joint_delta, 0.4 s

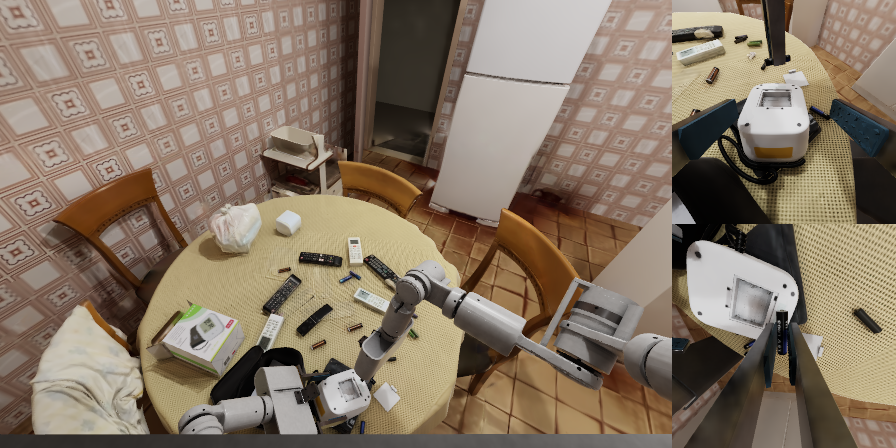R joints -45 91 31 -55 50 81 -2, 358 -85 90, -13 19 -97, 70 -68 -23, 9. L joints -76 -88 145 -100 -4 40 18, 304 11 101, 32 -72 -62, -91 -40 0, 94. Torso joints 425. Base. Camera 56 -1 879, 75 0 -66, 0 -100 0

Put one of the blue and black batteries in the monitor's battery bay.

R493497507483503503534493 B500500500
